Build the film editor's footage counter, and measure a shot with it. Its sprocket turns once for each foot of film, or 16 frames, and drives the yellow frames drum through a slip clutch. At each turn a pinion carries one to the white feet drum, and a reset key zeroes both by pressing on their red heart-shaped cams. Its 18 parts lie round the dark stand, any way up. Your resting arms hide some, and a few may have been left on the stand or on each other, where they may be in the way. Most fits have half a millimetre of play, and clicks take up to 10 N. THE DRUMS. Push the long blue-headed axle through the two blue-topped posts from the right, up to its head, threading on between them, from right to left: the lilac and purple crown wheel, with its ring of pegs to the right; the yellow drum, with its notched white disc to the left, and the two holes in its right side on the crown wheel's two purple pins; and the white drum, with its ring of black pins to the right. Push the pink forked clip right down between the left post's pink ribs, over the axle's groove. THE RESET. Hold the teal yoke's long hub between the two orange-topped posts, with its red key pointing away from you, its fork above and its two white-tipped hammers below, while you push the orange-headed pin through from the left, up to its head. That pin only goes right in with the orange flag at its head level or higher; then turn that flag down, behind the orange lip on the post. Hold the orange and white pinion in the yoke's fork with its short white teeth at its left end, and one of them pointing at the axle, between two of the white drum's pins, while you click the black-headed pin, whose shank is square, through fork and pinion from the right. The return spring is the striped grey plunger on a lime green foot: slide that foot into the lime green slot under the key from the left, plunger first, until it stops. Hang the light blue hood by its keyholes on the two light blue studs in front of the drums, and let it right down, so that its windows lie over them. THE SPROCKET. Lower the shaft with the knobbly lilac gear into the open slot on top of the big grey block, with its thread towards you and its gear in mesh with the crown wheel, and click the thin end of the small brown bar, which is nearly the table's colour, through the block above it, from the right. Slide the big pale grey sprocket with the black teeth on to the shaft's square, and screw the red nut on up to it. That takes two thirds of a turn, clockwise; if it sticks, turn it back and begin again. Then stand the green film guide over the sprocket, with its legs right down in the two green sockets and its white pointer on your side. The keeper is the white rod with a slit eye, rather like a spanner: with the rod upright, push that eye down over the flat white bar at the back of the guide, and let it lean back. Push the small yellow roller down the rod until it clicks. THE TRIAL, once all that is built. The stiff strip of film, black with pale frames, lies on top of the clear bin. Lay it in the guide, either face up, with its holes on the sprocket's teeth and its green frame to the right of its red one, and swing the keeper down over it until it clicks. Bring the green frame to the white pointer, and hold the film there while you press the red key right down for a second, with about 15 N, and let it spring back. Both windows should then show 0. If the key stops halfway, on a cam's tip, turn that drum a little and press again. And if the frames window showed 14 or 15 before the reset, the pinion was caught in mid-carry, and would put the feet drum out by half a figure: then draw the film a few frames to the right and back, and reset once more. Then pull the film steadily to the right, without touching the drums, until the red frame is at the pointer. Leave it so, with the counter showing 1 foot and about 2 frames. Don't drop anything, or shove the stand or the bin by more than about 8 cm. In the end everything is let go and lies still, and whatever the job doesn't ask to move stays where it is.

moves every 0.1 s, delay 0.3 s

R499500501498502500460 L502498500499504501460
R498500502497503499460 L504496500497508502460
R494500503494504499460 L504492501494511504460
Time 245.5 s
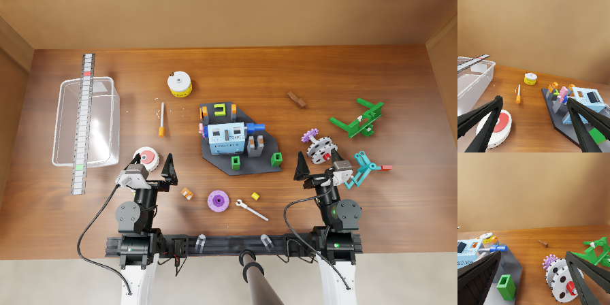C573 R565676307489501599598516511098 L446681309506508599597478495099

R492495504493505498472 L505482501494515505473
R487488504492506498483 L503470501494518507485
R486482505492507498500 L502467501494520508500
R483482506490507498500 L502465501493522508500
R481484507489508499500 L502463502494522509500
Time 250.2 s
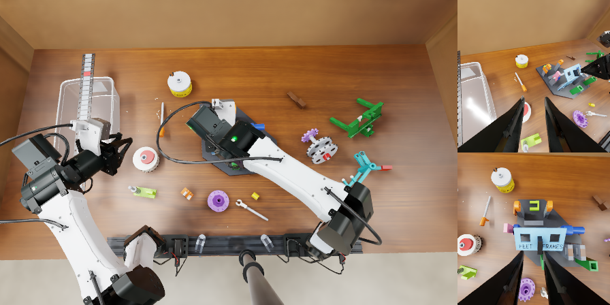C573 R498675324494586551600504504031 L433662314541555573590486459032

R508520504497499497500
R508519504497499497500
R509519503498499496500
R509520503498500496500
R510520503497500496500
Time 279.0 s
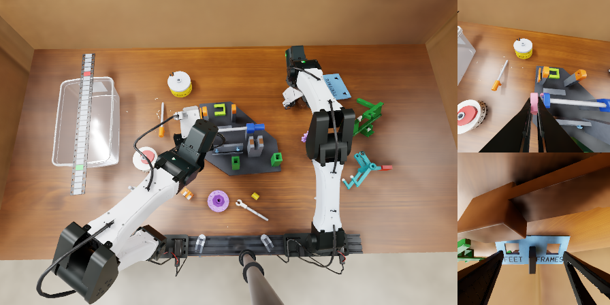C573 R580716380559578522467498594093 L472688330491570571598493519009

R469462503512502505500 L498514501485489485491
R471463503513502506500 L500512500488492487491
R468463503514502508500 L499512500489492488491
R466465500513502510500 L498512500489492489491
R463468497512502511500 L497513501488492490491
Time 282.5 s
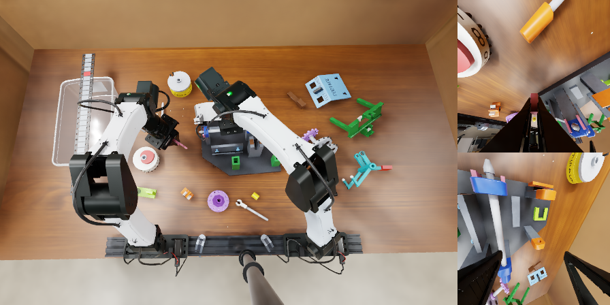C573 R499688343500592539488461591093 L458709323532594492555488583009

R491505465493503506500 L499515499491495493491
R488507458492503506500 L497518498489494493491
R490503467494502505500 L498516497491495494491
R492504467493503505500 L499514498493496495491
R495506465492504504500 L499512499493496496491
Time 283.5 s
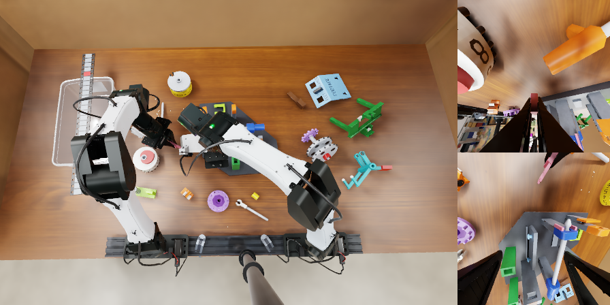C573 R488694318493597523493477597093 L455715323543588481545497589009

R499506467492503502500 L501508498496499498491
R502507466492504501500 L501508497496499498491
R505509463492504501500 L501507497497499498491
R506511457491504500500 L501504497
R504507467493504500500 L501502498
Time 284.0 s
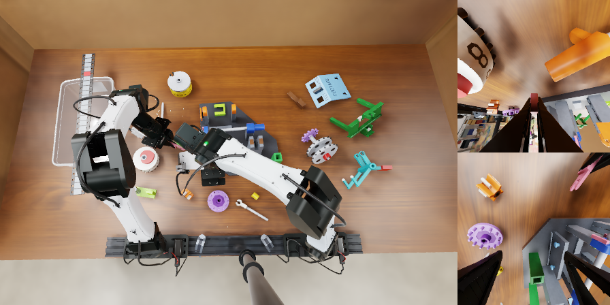C573 R486699304493599512495487599093 L455717323545587479544499590009

R505506473493504500500 L501502498
R507505476494504500500 L500502498
R508506475494503499500 L500502498
R507504476495502500500 L500501498
R507503481496502500500 L500501498
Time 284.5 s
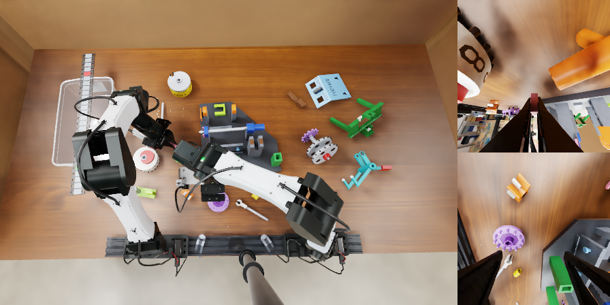C573 R488703292496600503498497600093 L455717323546586479543499590009

R507502484497502500500 L500501498
R506501487497502500500 L500501498
R506501487 L500501498
R506501488 L500501498
R507502487498501500500 L500501498
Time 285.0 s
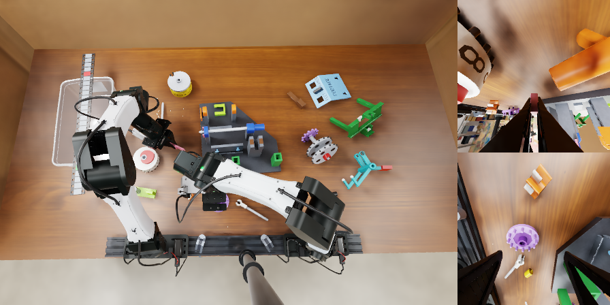C573 R489705286498600499499501600093 L455717323546586479543499590009

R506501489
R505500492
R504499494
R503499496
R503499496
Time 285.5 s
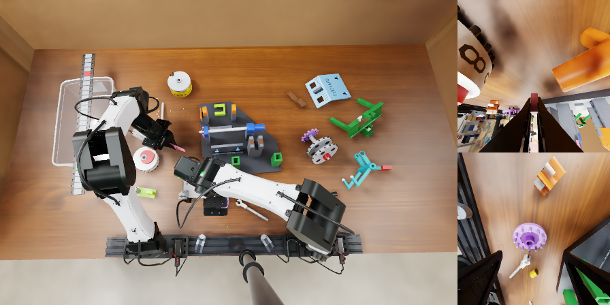C573 R490706283500600497500503600093 L455718322546586478543499590009

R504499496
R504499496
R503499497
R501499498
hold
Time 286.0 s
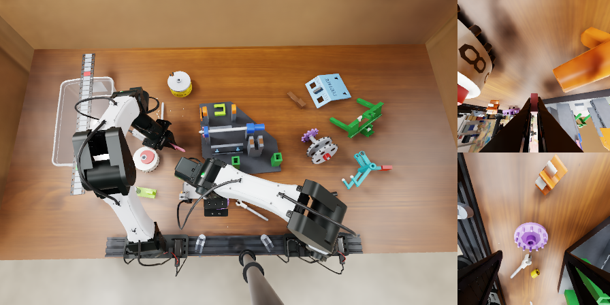C573 R490706282499600497500503600093 L455718322546586478543500590009

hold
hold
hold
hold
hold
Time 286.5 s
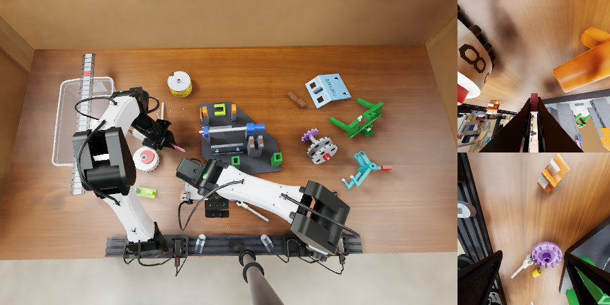C573 R491706281499600497500503600093 L455718322546586478543500590009

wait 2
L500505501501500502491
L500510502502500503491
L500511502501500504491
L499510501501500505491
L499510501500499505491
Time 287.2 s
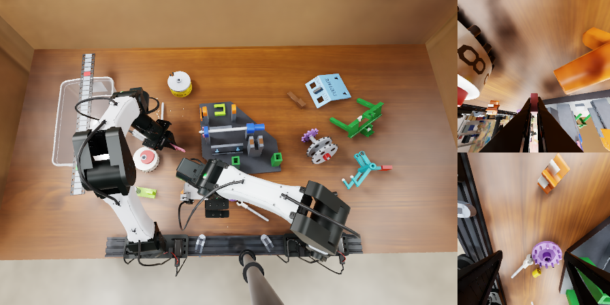C573 R491706281499600497500503600093 L455719323546587479543498590009

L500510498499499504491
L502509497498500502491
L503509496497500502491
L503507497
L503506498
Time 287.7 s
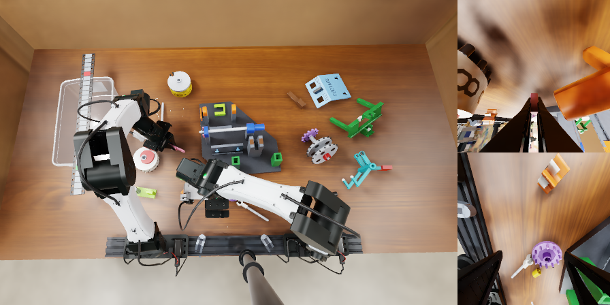C573 R491706281499600497500503600093 L454723323543588481543498590009

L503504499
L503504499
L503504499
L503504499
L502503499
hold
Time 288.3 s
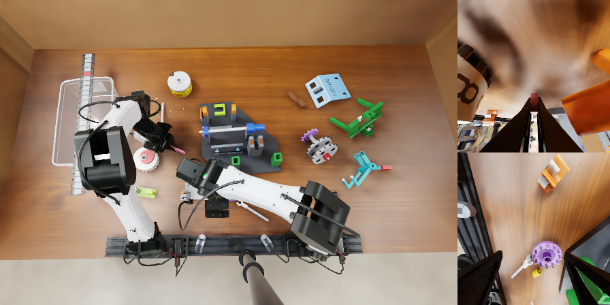C573 R491706281499600497500503600093 L454723322543588481543499590009

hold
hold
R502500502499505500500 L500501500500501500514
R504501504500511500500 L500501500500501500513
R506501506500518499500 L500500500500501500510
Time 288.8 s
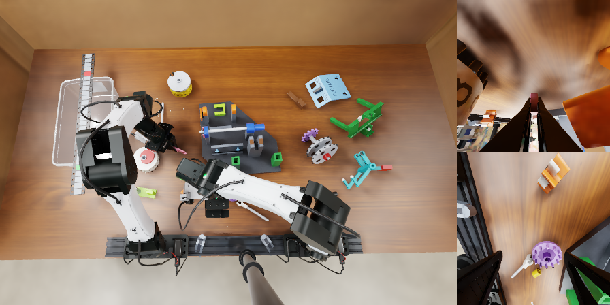C573 R491706281499600497500503600093 L455724322543588480542500591009

R508501508500523499500
R510501510500526499500 L496490501
R512501511501528499500 L491481501499500500500
R512500511501529499500 L488475506501500500500
R511500511501528499500 L486473516505500500500
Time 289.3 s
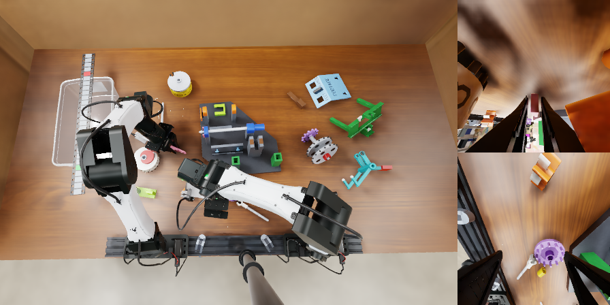C573 R492707282499600497515503599093 L455724322543588479543501590021

R509501511501521499500 L488479516506499500500
R509501511501522498500 L490485512506499500500
R511502511502523498500 L493489508504499500500
R512501512502526498500 L494489507504499499500
R513501513502528498500 L494489507504499499500
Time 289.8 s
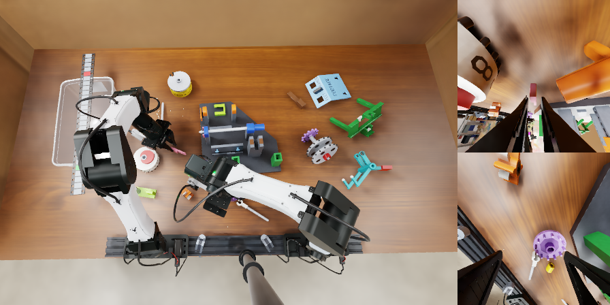C573 R496707284498600498545503589093 L453719322542588476543503590021

R512501513502527498500 L494489507504499499500
R512501513502526498500 L495490507504500500500
R511501511502521498500 L497492505503500500500
R510501512502519498500 L499494503
R511501512502519498500 L499495502
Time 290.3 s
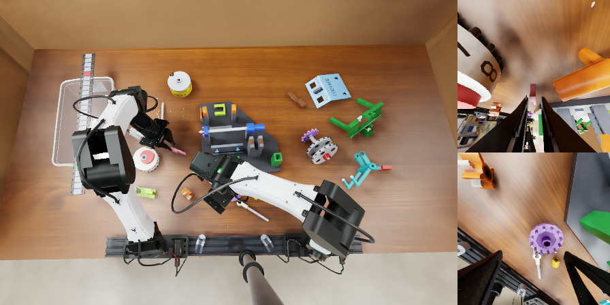C573 R500707287499600498569502572093 L451718323542588478543502590021

R510501511502517498500 L500495501
R510501510503514498500 L500496501
R507501509503509498500 L500498501
R506501509502506498500
R506501508502504499500
